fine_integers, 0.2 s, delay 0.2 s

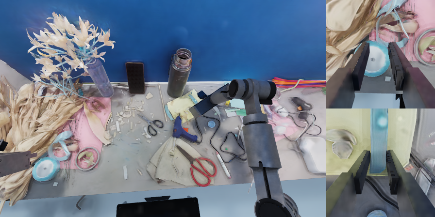R 596 -210 34, 31 -3 -95, 49 -85 19, 18. L 391 411 138, 29 1 -96, 2 -100 -1, 21. Camera 306 22 622, 43 -8 -90, -7 -100 6
59636,-20956,3427,28861,8032,4550,1836,39085,41149,13819,-30964,-299,-4558,2084

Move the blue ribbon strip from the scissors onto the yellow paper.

59725,-20941,3052,28849,7996,4548,0,39096,41145,13822,-30960,-283,-4560,2001
